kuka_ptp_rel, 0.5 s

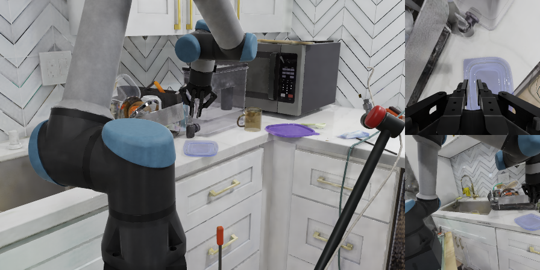R joints -213 -65 98 -132 -77 -18, 642 -196 125, 23 10 -97, -23 -96 -16, 13. Camera -628 5 410, 95 -17 -27, -17 -98 0

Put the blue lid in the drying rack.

PTP_REL {A1 -1.11, A2 3.20, A3 -1.54, A4 1.86, A5 -5.26, A6 -3.37}
GRIP(13.3)
